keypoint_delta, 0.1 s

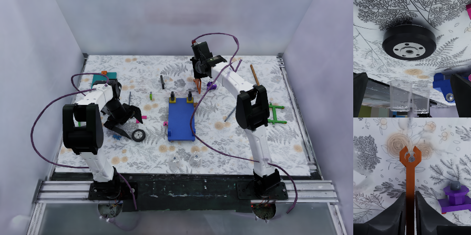R 99 836 737, -13 74 66, 98 -2 21, 8. L -202 876 454, 22 97 -14, 52 1 85, 87. Camera 937, -1 86 50, 100 1 0

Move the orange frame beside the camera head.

R492500504497493504481495502 L500500500502500504498500497
